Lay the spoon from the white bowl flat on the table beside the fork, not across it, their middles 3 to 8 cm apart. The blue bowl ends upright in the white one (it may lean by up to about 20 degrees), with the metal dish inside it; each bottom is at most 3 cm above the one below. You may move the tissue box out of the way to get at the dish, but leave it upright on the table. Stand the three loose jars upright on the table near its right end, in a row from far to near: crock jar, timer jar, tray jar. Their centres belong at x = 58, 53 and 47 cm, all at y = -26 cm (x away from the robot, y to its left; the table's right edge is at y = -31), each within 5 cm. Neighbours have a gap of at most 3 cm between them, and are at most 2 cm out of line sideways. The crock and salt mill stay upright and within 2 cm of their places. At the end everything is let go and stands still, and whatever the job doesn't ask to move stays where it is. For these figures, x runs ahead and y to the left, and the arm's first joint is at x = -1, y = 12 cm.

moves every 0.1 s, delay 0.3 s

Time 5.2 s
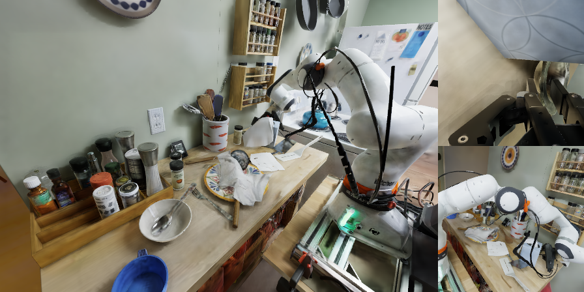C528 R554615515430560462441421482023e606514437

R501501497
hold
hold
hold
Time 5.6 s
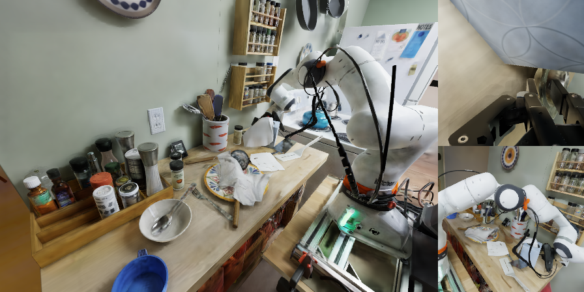C528 R554615514430561463442421482023e605512436

hold
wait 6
R500500502500500499477
R500500502500500499477
R500500502500500499479
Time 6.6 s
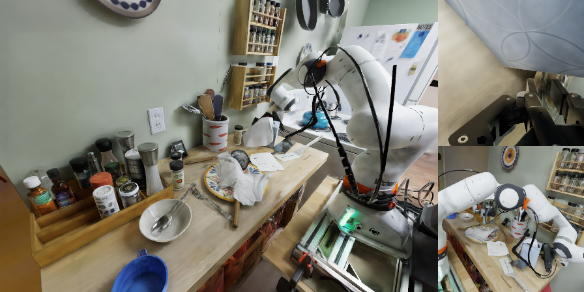C528 R554615513429561463442421482023e605511436

R501500501500500500488
R501501501500500499489
R502502500499500499489
R501502500
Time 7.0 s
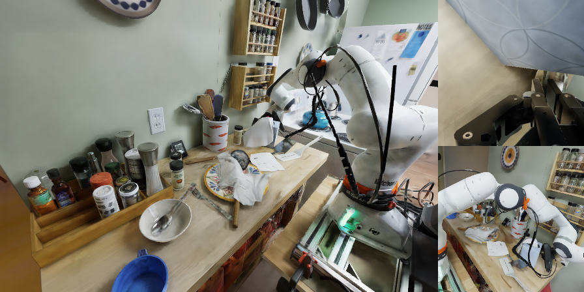C528 R554614514429561463442421481011e605511436

R501502500
R501502500
R501502499
R501502499
R501502499
R501502499
R501502499
R501502499
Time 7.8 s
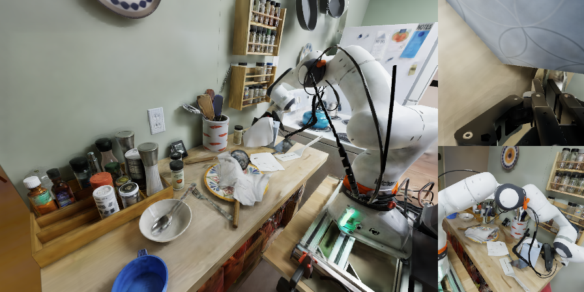C528 R554614514430561463441421482011e605511436

R501502499
R501502499
R501502499
R501502499
R501502499
R501502499
R501502499
R501502499
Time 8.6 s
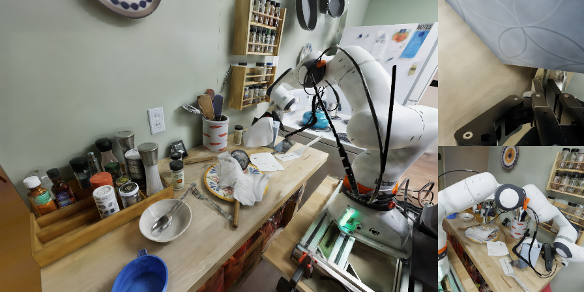C528 R554614514430561463441421482011e605512436

R503495500
R505489501
R508483504
R509478507
R513476513
R516476519
R520473526500501503490
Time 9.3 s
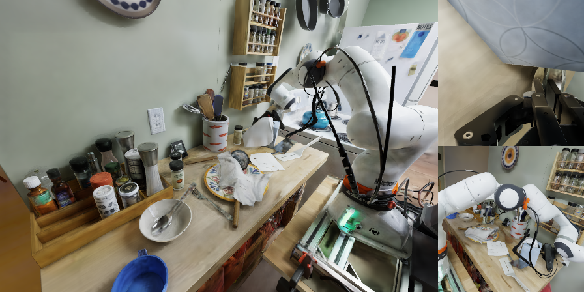C528 R555613514431562462440422482010e606512436

R524473533500501504490
R533468537500500504490
R540462539500500504490
R545449531502501502490
